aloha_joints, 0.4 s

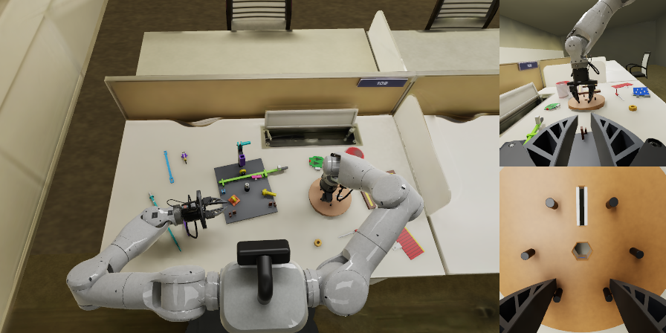R joints 27 -50 -69 -86 -127 -19 -43, 433 -309 34, 0 0 -100, -99 14 0, 55. L joints 68 -14 -34 -104 -61 -33 -47, 335 113 177, 20 -98 -2, -97 -20 -11, 23. Camera -106 45 1272, 48 -3 -87, -4 -100 1
[1.194, -0.238, -0.591, -1.813, -1.065, -0.582, -0.818, 0.26, 0.465, -0.873, -1.207, -1.509, -2.222, -0.338, -0.742, 0.61]

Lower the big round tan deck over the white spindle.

[1.194, -0.238, -0.591, -1.813, -1.065, -0.582, -0.818, 0.27, 0.560, -0.722, -1.214, -1.513, -2.226, -0.140, -0.828, 0.16]
